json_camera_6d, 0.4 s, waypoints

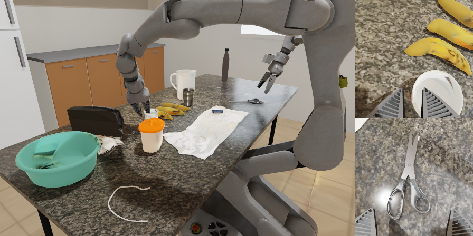R 537 -184 1486, -40 84 37, -6 -42 90, 105. L -162 -22 1159, 11 61 79, 99 -16 -1, 26. Camera 505, 0 -92 -40
{"right": {"position": [0.537, -0.184, 1.486], "rotation": [-0.916, -0.338, -0.216, -0.057, -0.424, 0.904], "gripper": 0.105}, "left": {"position": [-0.162, -0.022, 1.159], "rotation": [-0.116, -0.777, 0.619, 0.987, -0.157, -0.013], "gripper": 0.026}}

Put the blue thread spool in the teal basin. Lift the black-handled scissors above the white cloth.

{"right": {"position": [0.537, -0.186, 1.486], "rotation": [-0.916, -0.338, -0.218, -0.057, -0.426, 0.903], "gripper": 0.107}, "left": {"position": [-0.163, -0.038, 1.143], "rotation": [-0.112, -0.778, 0.618, 0.988, -0.154, -0.015], "gripper": 0.028}}
